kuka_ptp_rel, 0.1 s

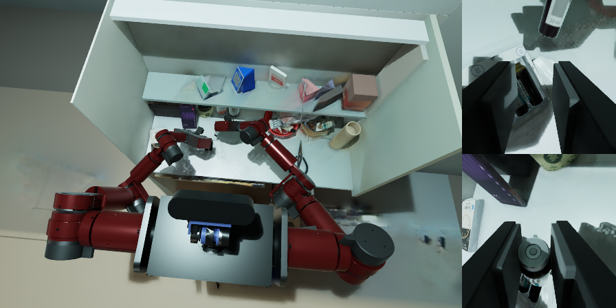R joints 154 -117 42 31 52 -50 -154, 522 52 97, 27 68 -69, 35 -73 -59, 17. L joints -104 -100 138 -104 -6 84 -31, 453 107 87, 35 -49 -80, -40 -85 34, 22. Camera -30 -34 1184, 36 2 -93, 9 -100 2

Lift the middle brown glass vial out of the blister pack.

R: PTP_REL {A1 -0.64, A2 0.33, A3 -0.98, A4 0.43, A5 -1.32, A6 1.35, A7 -1.20}
R: GRIP(12.1)
L: PTP_REL {A1 -0.47, A2 -1.22, A3 0.41, A4 1.39, A5 1.38, A6 1.79, A7 -2.23}
